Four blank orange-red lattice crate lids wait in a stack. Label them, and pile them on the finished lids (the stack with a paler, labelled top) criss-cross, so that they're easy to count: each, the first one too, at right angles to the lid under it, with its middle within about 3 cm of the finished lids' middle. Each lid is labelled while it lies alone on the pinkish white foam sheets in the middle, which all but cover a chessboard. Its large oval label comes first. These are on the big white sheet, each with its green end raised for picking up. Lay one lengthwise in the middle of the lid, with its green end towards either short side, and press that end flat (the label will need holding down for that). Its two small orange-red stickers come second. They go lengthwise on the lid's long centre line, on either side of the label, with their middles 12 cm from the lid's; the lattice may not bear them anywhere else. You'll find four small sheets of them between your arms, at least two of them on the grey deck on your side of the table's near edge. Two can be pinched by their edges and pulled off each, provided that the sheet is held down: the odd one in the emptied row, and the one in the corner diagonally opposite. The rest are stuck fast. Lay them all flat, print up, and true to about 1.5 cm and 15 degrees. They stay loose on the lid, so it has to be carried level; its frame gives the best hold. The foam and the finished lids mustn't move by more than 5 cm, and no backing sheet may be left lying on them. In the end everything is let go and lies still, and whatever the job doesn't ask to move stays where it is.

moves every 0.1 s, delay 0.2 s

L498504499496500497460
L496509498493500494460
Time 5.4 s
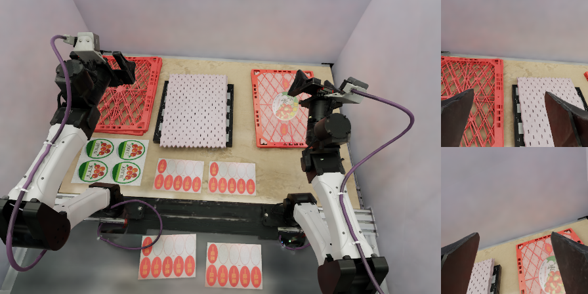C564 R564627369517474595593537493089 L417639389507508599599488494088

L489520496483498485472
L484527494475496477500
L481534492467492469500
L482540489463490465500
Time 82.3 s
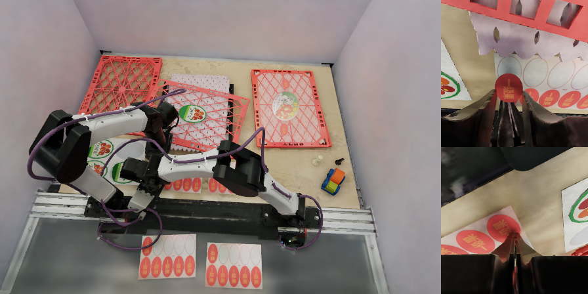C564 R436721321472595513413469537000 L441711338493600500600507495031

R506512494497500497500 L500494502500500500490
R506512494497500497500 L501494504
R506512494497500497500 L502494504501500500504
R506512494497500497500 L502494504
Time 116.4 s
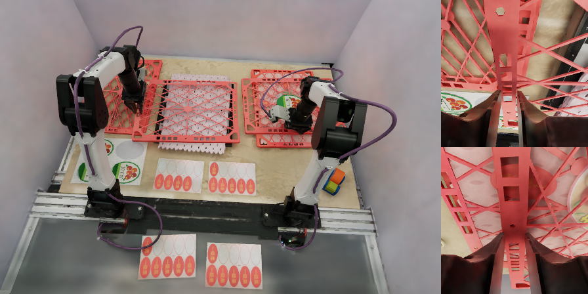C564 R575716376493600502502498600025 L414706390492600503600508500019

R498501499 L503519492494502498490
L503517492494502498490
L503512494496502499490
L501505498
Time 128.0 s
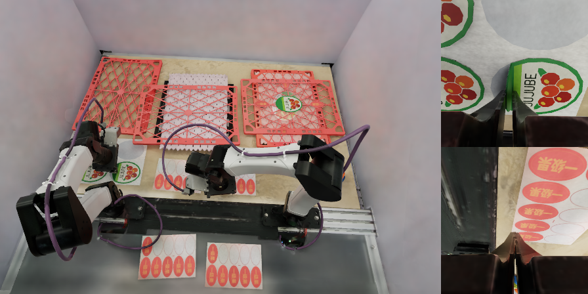C564 R501712311504600501470501595000 L398718332495596529600506497001

R463498512502436505500
R464498511502439504500 L499499500
R469497509502450504500 L499491500
R473496507502461504500 L499483500
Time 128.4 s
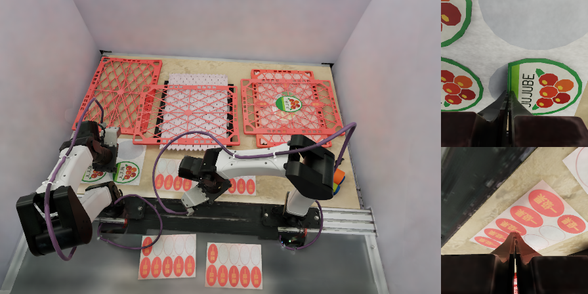C564 R495714312502600500423501564000 L398718332495595529600506497001

R479495505501475504500 L501466502
R483494504501484504500 L503449506
R485494503501491504500 L518448524
R487494502501494504500 L534456535498498499500
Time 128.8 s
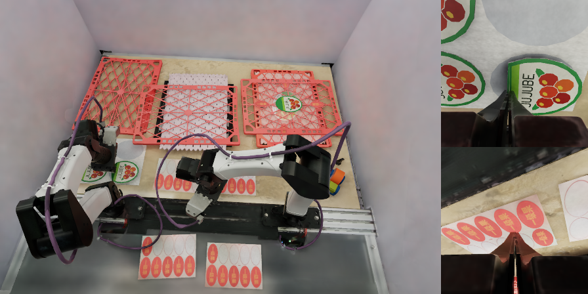C564 R492714313501600500410501544000 L398709334494595532600508496001

R488494502501496504500 L549474547496495498500
R488494502501497504500 L552485554495490498500
R490495501501498503500 L551489562499487499500
R493496501 L552485571504487499500
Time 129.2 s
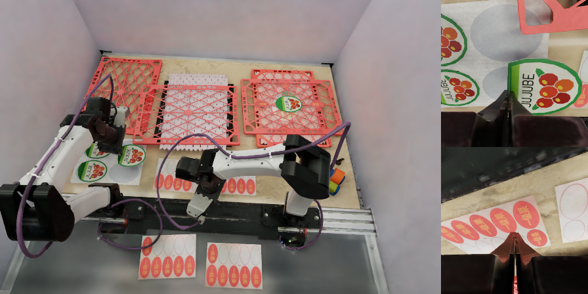C564 R490713313500600501409499541000 L413702347496597525599507489001

R497498500 L554482578507487499500
L555484579506488499500
L555487576505489499500
L555488573504490499500
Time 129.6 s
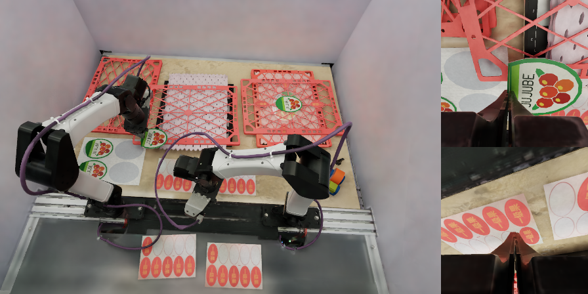C564 R489713313498600501408498540000 L432700369495596527600507494001

L553489568502491500500
L551490563501492500500
L534503541499493501500
L518516521498494501500
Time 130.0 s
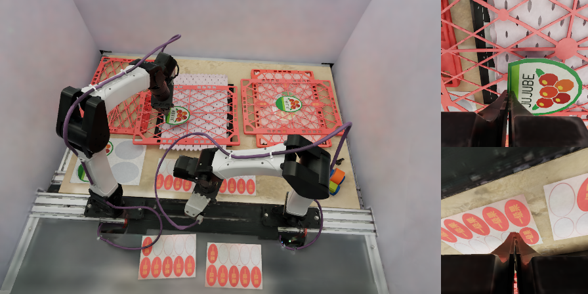C564 R489713313498600501408498540000 L449698390495595531600506498001

L503518502497495502500
L500513500498496502500
L499507500500496501500
L499505501500496501500
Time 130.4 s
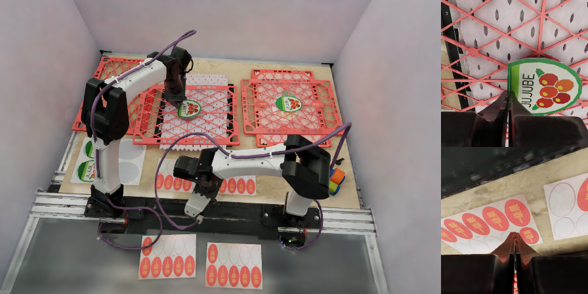C564 R489713313498600501408498540000 L454703395494596529600506499001

L499505500500497501500
L499503501500497501500
L499503501500497501500
L499503501500497501500
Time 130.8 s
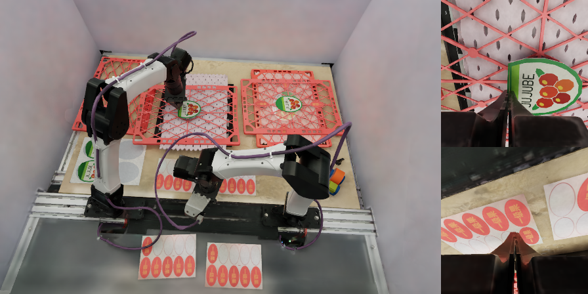C564 R489713313498600501408498540000 L454703395494596529600506500001

L499503500
L499502500
hold
hold
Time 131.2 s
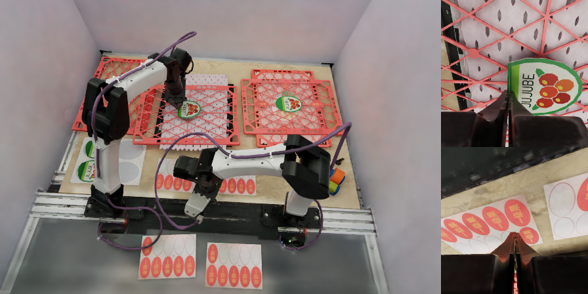C564 R489713313498600501408498540000 L454704395493596529600507502001

hold
hold
L501506500
L501512500
L501512500500500500514
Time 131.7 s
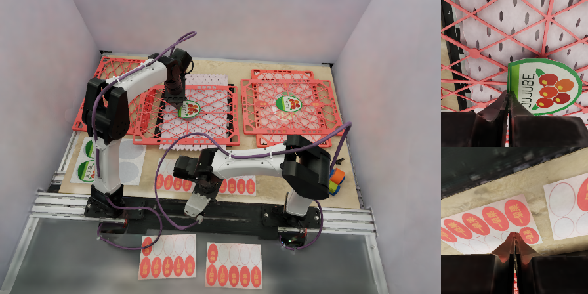C564 R489713313498600501408498540000 L453704395492595529600507503001

L501509500500500500505
L501503502501500500512
L502499502501500500505
L501494501501501500529
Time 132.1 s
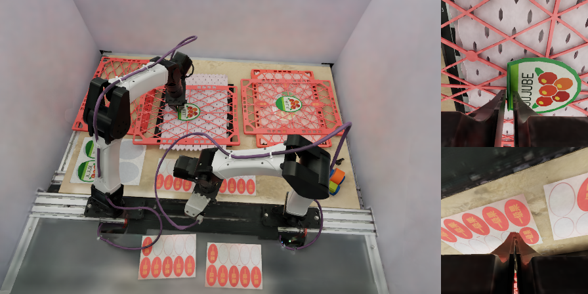C564 R489713313498600501408498540000 L453707395492596528600508503005

L501489500500501500521
L501475500500501500524
L501461501500501500511
L506457502500500501507
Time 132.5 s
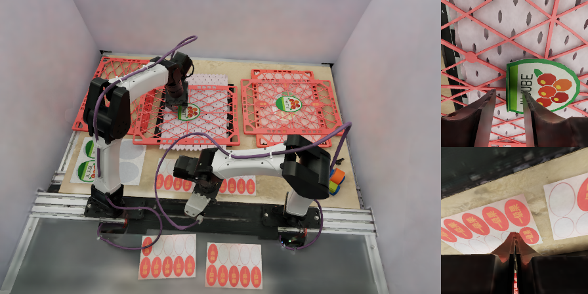C564 R489713313498600501408498540000 L453706395492596528600508503040

L509462500498500502500
L524481495491499509500
L537498491485498515500
L529510489485498515500
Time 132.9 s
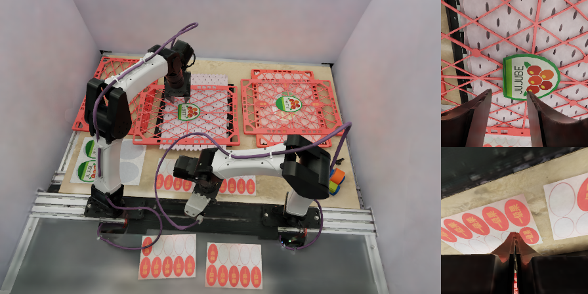C564 R489713313498600501408498540000 L460695399490595529600509503044

L511515480486498513500
L486505475488497510500
L480489488494496505500
L486484498500496502500
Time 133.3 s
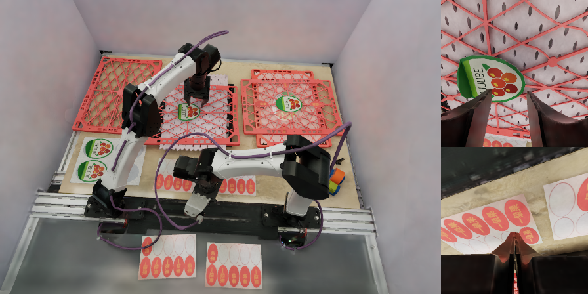C564 R489713313498600501408498540000 L469703395480596518598521499044

L490485500
L493486499
L494486499
L495487500
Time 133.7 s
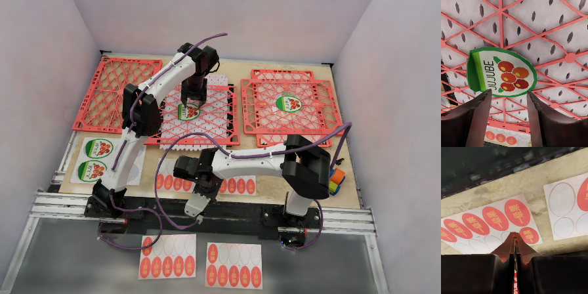C564 R489713313498600501408498540000 L467702395478596517597522502044

L496489501
L497493500
L499494500
L501494500
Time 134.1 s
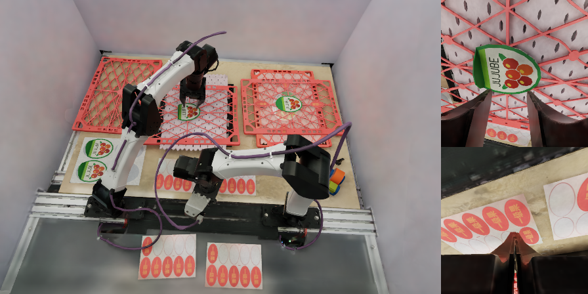C564 R489713313498600501408498540000 L466700395477596516597523503044

L501495501
L501495501
L501495501
L501496500
L500498499
hold
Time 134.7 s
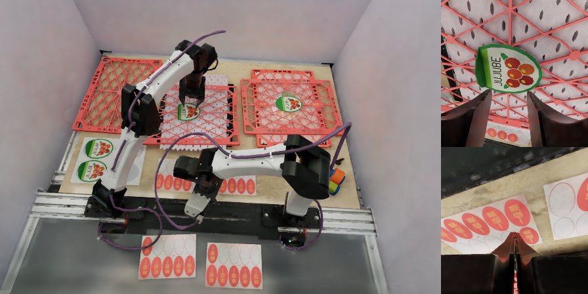C564 R489713313498600501408498540000 L466699395477596517597522503044

L500502499
L500504499
L500505499
L500504499
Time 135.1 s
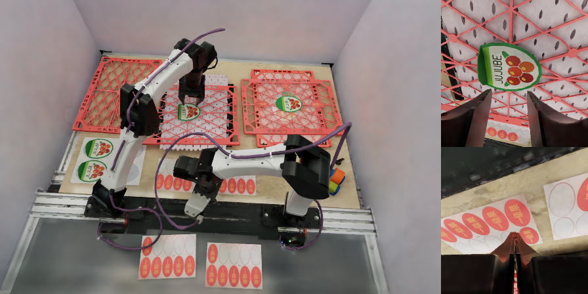C564 R489713313498600501408498540000 L465698395478596518597522503044

L500504499
L500504500
L500504500
L497512500
L493520501499499500500
L494525502
L498520508503499498500
L502513511505499498500
L505509511505500498500
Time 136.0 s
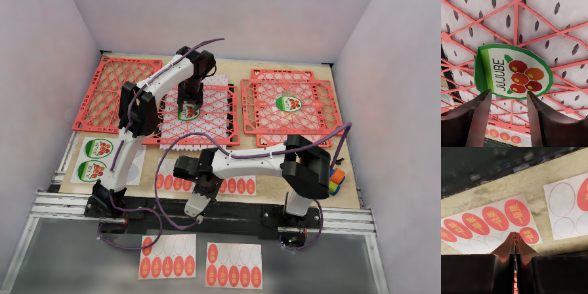C564 R489713313498600501408498540000 L462707392474596512597526503044

L505512510505500499500
L504516509504500499500
L503516509504500499500
L503516509503500500500
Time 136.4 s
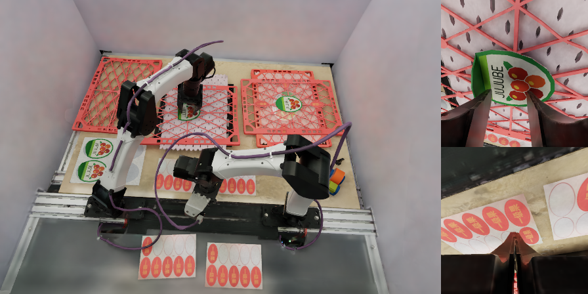C564 R489713313498600501408498540000 L463708393475596514597525503044

L499516509503500500516
L496516509502500500516
L495516509502500497524
L497518509502501494514
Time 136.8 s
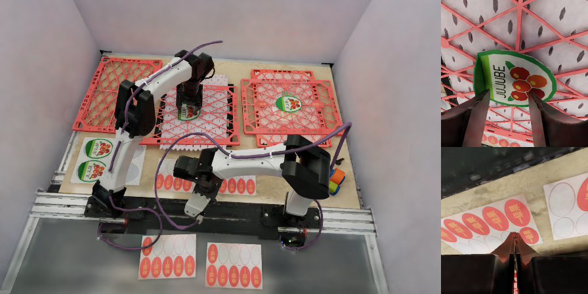C564 R489713313498600501408498540000 L461707392474595515597526504058

L498519509502501490513
L502521510502502487500
L503522510502502486500
L504522510502503486500
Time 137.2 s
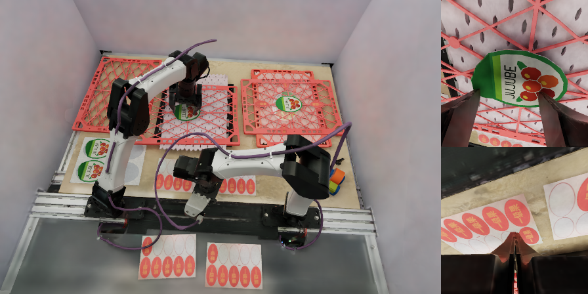C564 R489713313498600501408498540000 L459708392481597516598518505075

L504520510502503488500
L504518510501503489500
L503517509501503492507
L502515509501503494507
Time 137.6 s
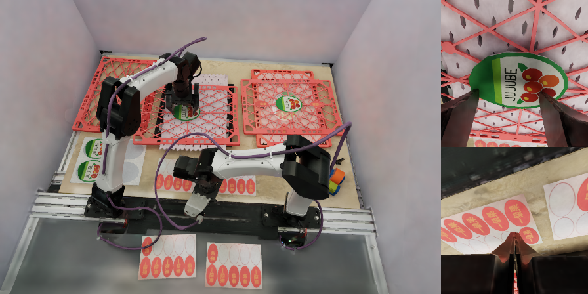C564 R489713313498600501408498540000 L458709392492598516600507505076

L503511509502502496505
L504508509501502498500
L505497509501502501500
L505487509501501504500
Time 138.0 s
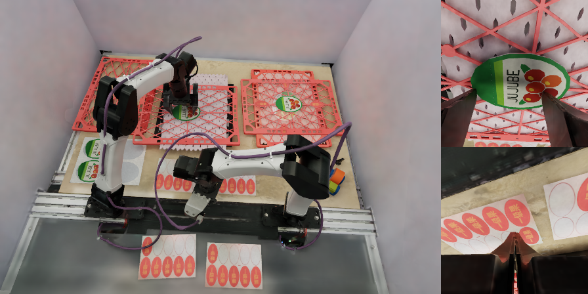C564 R489713313498600501408498540000 L458709392494599516600505505081

L505477508501501504500
L503474503499501504500
L515485473494502503500
L528494448490502503500
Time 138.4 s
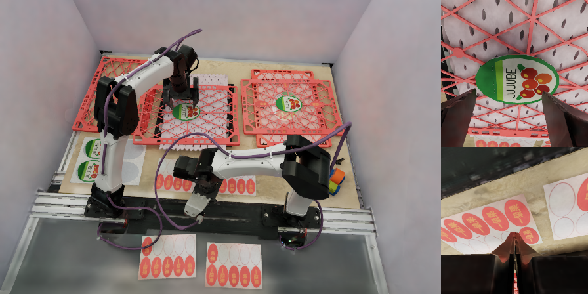C564 R489713313498600501408498540000 L458701396493598521600506505081

L542503424488503502463
L550501412489502501463
L551497411491500499474
L551498415491498497500
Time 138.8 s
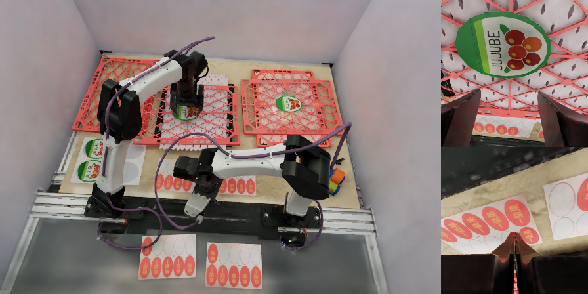C564 R489713313498600501408498540000 L467702377489599511599512499046

L550504416490496497500
L550509415489496497500
L542518427490496498500
L535523441491495498500
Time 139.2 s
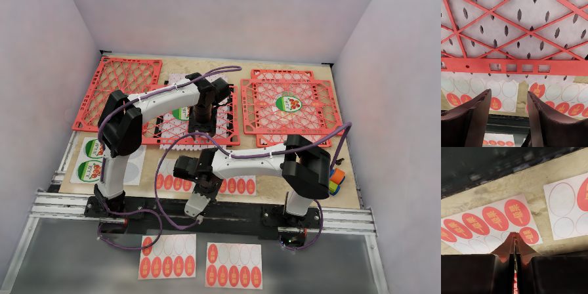C564 R489713313498600501408498540000 L482702351489599506599512495045

L522522466494494497500
L514521486496494497500
L508516496497495498500
L507510498497497498500
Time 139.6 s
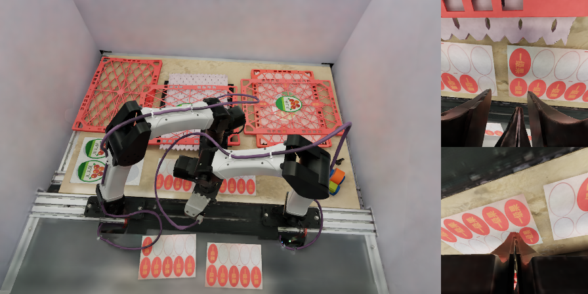C564 R489713313498600501408498540000 L488708336488599500599512496045

L505508497497498499500
L503508496496499500500
L502508496496499500500
L502508496496500500500
